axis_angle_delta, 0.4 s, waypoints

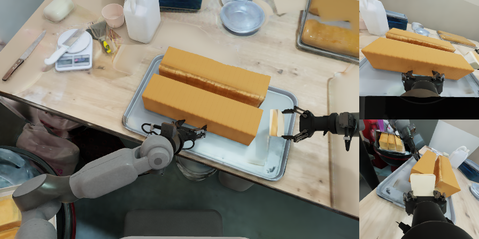R 508 -396 76, 26 73 -64, 95 -6 32, 83. L 523 -91 51, 65 -42 -63, -35 -90 24, 89. Camera 115 -34 935, 43 0 -90, 1 -100 0

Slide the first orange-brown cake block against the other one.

right position: 0.1 0.4 -0.1; rotation: 0.67 0.51 -0.54 8.6; gripper: 8.1
left position: 1.7 -0.5 0.1; rotation: 0.03 -0.01 1.00 0.4
